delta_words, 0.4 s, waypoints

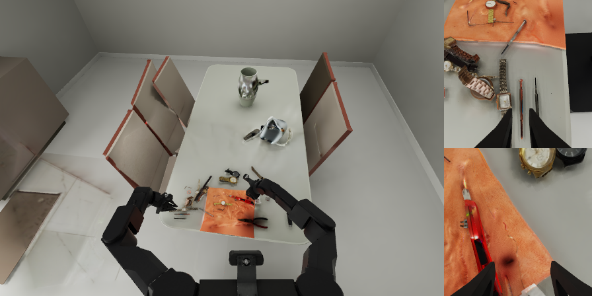R 126 1147 617, -38 88 30, 63 0 78, 51. L -295 1118 509, 73 68 -2, -3 1 -100, 16. Camera 1200, -3 77 64, 100 3 0

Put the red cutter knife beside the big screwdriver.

R left 48 up 1 near 39 tipnear 1 ccw 13 open 3 L right 0 open 2
